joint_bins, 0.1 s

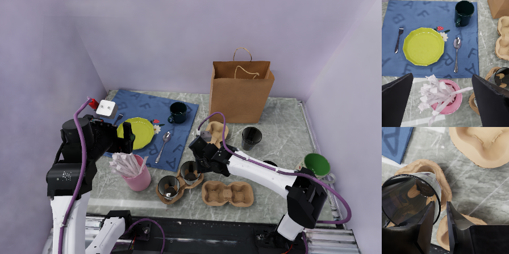R joints 55 100 76 -39 12 38, 241 15 104, 44 25 -86, 27 -95 -13, 19. L joints 4 51 80 -56 12 6, 238 288 351, 89 -16 -44, -17 -99 1, 87. Camera -120 39 935, 56 3 -83, 5 -100 0

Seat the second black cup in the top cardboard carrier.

128 128 134 117 128 128 59 128 128 128 128 128 128 255
